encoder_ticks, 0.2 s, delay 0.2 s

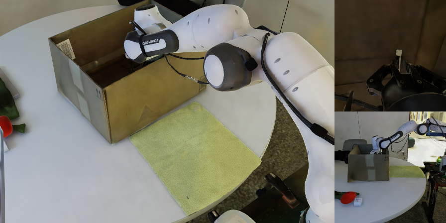R joints -3 70 7 -52 -8 115 -94, 751 -2 36, -12 -2 -99, -98 -13 12, 35. Camera -90 466 881, 61 -37 -70, -53 -85 0
2012,2840,2125,1453,1960,3357,976,35

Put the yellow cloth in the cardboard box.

2005,2831,2132,1448,1965,3374,952,42
